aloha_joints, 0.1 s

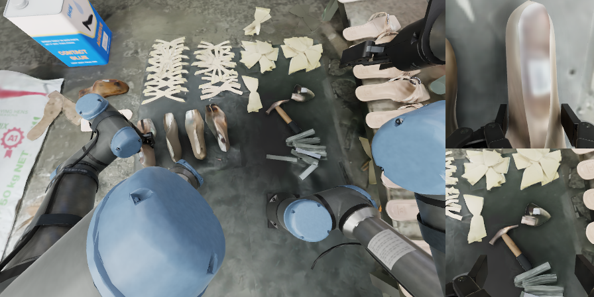R joints -73 -55 -113 -76 82 16, 379 -317 410, 46 -2 -89, -4 -100 0, 88. L joints -44 -75 -147 -54 94 -149, 255 354 45, -13 -3 -99, -25 97 1, 57. Camera 88 -3 751, 23 2 -97, 2 -100 -2
[-0.763, -1.312, -2.570, -0.951, 1.647, -2.600, 0.65, -1.282, -0.958, -1.975, -1.319, 1.425, 0.272, 1.00]

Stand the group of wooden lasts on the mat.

[-0.761, -1.338, -2.587, -0.910, 1.645, -2.598, 0.19, -1.282, -0.958, -1.975, -1.319, 1.425, 0.272, 1.00]
